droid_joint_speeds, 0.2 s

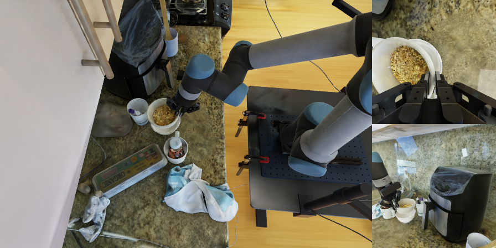R joints -200 -87 124 -141 -86 71, 511 -21 138, 24 0 -97, -97 0 -24, 8. Camera 452 443 949, 3 -45 -89, -100 -7 0

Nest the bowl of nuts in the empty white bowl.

[0.00, 0.18, 0.12, -0.30, 0.00, 0.00, 1.00]
